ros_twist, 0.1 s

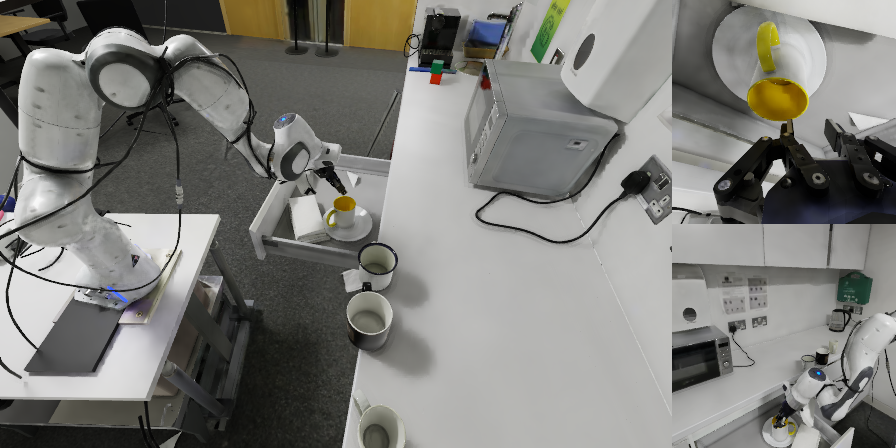R 612 342 -57, 46 19 -87, -44 90 -4, 43. Camera 601 -458 629, -1 68 -74, 100 1 0

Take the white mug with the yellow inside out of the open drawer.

twist: {linear: {x: -0.004, y: -0.007, z: -0.070}, angular: {x: 0.00, y: 0.00, z: 0.00}}
gripper: {position: 0.042}
